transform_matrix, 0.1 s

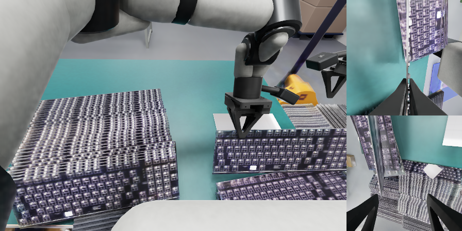R 396 -369 204, -34 -1 -94, 94 2 -34, 59. L 321 -109 156, -45 -3 -89, -89 -3 45, 4. Base. Camera 65 60 481, 70 -1 -72, 0 -100 1
right matrix: -0.020 0.940 -0.340 0.396 1.000 0.018 -0.010 -0.369 -0.003 -0.340 -0.940 0.204; gripper: 0.059
left matrix: 0.041 -0.890 -0.454 0.321 -0.999 -0.032 -0.027 -0.109 0.009 0.455 -0.891 0.156; gripper: 0.004
base: 0.000 0.000 0.000

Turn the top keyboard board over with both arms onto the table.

right matrix: -0.022 0.942 -0.336 0.394 1.000 0.020 -0.010 -0.356 -0.003 -0.336 -0.942 0.199; gripper: 0.060
left matrix: 0.027 -0.917 -0.398 0.351 -1.000 -0.024 -0.014 -0.100 0.004 0.398 -0.917 0.164; gripper: 0.000
